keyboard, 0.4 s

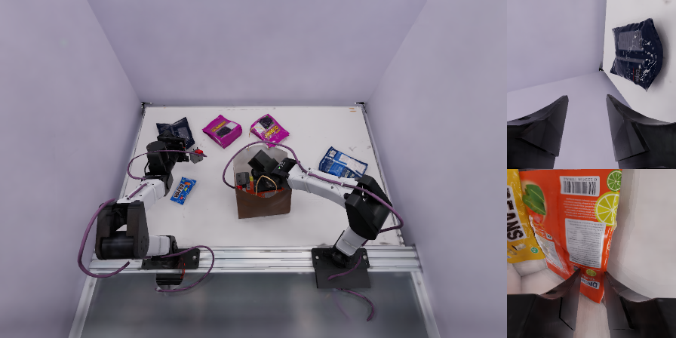R 75 863 438, -17 90 39, -11 -41 91, 30. L -319 790 577, 9 33 94, -3 94 -33, 55. Camera 969, 0 87 49, 100 -1 0

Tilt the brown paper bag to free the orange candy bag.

R> x30
